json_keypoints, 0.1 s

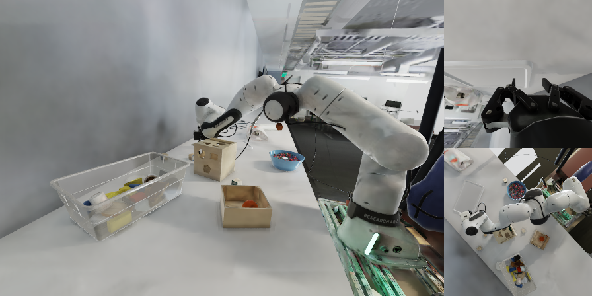R 740 -489 43, 16 -62 -77, 93 35 -8, 74. Camera 328 621 358, 25 -93 -29, -96 -28 6
{"arm": {"points": [720.7, -414.9, 135.6, 696.0, -505.5, 47.3, 783.7, -473.0, 39.4]}}

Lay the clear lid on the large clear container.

{"arm": {"points": [721.8, -415.8, 135.1, 697.2, -507.4, 47.8, 785.4, -474.7, 39.7]}}
